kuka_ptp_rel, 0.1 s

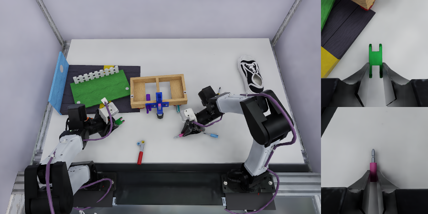R joints 25 104 49 -30 -60 -84, 205 -67 22, -33 80 -50, 93 38 0, 11. L joints 6 60 15 -1 46 39, 236 228 53, 56 -66 -51, -78 -63 -5, 22. Camera -181 12 955, 48 2 -88, 1 -100 -2

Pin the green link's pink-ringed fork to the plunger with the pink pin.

R: GRIP(0.0)
L: PTP_REL {A1 -5.63, A2 -2.48, A3 0.34, A4 -0.36, A5 -5.97, A6 -5.16}
L: GRIP(10.7)
